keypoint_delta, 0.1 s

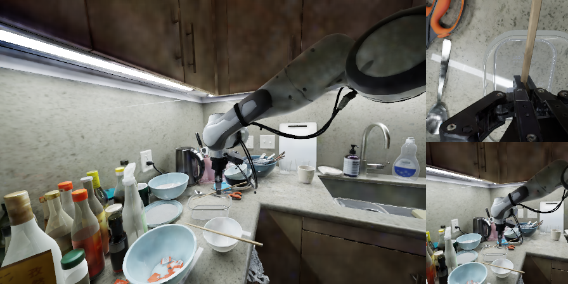R 11 322 618, -3 100 2, -5 2 -100, 6. Camera 571, -1 15 99, 100 5 0

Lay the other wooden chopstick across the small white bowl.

R520489442482499498478498510
